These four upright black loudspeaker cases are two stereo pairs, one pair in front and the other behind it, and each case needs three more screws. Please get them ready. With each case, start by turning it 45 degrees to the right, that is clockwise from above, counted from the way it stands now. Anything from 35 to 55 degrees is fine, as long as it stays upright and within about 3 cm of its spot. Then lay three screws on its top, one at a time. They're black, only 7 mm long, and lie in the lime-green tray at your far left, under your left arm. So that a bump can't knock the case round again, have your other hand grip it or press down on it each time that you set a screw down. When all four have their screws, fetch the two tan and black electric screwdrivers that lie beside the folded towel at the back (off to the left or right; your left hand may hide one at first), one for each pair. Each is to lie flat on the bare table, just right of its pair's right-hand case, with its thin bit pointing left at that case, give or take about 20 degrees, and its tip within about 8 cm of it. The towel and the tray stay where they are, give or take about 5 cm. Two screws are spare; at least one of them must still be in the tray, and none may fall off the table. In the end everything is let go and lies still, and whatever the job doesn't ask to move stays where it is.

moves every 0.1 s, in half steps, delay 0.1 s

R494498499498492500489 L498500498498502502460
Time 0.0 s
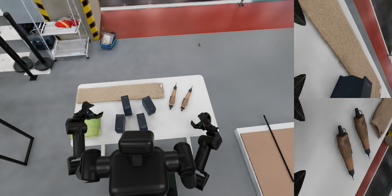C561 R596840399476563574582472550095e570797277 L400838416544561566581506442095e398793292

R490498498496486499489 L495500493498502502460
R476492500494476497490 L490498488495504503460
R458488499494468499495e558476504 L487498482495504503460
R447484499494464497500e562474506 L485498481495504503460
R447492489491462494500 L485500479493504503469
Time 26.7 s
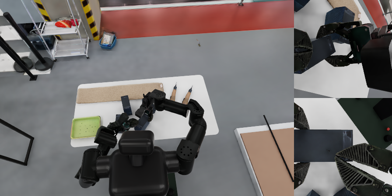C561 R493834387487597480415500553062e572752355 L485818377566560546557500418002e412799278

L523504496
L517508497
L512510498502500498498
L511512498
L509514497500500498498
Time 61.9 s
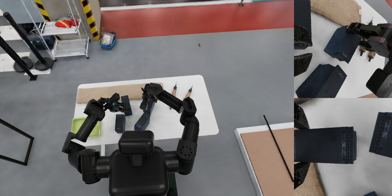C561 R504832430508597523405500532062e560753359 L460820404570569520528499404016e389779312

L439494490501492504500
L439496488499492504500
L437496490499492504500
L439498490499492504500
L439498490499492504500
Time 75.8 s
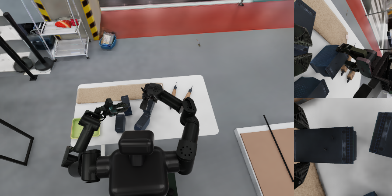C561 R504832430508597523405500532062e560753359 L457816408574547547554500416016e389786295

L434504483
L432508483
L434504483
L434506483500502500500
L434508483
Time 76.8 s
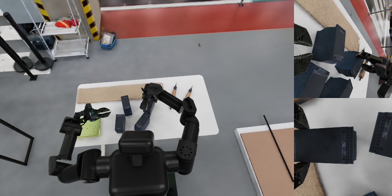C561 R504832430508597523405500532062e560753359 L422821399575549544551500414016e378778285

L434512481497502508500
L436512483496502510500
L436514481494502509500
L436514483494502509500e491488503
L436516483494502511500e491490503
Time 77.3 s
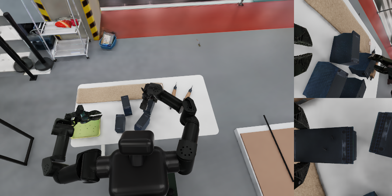C561 R504832430508597523405500532062e560753359 L405825394572557540549499413016e374773284

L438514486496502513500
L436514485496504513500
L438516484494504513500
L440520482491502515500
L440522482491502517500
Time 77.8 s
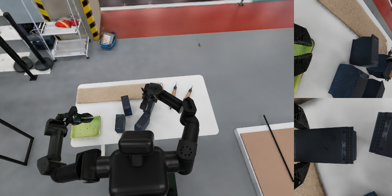C561 R504832430508597523405500532062e560753359 L388830389564568535548499412016e371769285

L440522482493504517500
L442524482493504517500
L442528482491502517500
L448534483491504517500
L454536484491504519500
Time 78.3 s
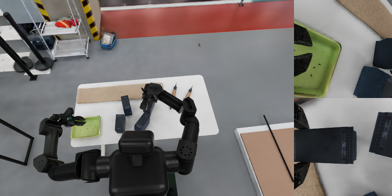C561 R504832430508597523405500532062e560753359 L372838384553580528546500411016e369765288

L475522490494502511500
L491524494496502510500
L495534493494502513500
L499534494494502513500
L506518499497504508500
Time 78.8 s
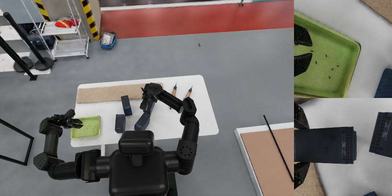C561 R504832430508597523405500532062e560753359 L366846381543588522546500411016e369765289

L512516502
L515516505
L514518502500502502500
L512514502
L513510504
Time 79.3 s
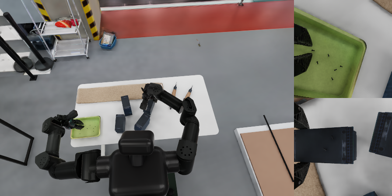C561 R504832430508597523405500532062e560753359 L368850381541589520545500411016e370767290

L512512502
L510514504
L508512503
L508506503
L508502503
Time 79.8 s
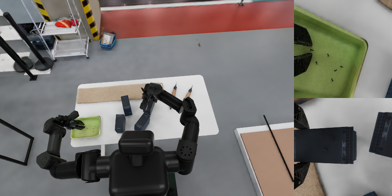C561 R504832430508597523405500532062e560753359 L368852381541589520545500411016e371768291

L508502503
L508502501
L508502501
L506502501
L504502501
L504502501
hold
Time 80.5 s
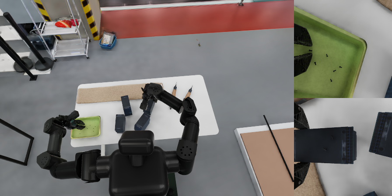C561 R504832430508597523405500532062e560753359 L369852381541589521545500410016e371768291

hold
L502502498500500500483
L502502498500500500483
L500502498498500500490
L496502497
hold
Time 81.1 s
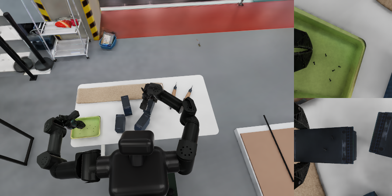C561 R504832430508597523405500532062e560753359 L369852381541589520544500410002e371768291

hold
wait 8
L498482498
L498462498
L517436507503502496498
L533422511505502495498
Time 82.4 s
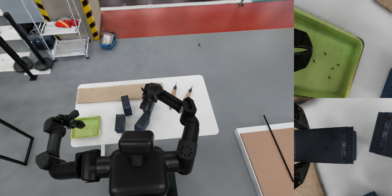C561 R504832430508597523405500532062e560753359 L372844382543588520544499410002e369765289

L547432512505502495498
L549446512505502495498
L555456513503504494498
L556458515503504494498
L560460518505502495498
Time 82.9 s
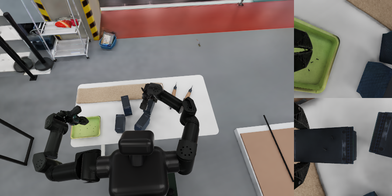C561 R504832430508597523405500532062e560753359 L385833384547586522543499410002e368763287

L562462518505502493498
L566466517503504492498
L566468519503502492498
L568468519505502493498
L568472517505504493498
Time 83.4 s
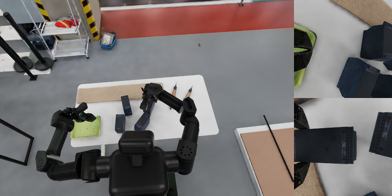C561 R504832430508597523405500532062e560753359 L400827388551582523542499409002e369765288

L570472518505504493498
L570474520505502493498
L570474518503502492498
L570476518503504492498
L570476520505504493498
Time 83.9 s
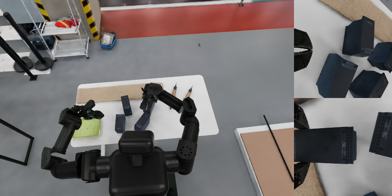C561 R504832430508597523405500532062e560753359 L419822392557578524540499408002e373770293

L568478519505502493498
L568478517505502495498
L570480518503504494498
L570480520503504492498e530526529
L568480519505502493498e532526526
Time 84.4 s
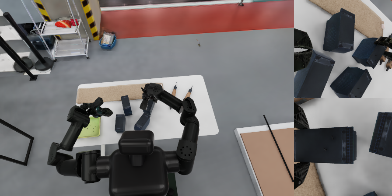C561 R504832430508597523405500532062e560753359 L434818396561575525539499408002e378774298

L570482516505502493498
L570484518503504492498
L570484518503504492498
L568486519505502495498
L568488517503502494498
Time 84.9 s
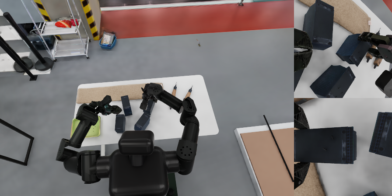C561 R504832430508597523405500532062e560753359 L454816401566570526537500407002e387781306

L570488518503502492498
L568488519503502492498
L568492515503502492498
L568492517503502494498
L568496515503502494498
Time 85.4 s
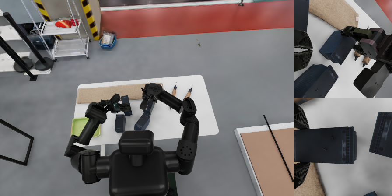C561 R504832430508597523405500532062e560753359 L470815404570566527536499407002e395784311

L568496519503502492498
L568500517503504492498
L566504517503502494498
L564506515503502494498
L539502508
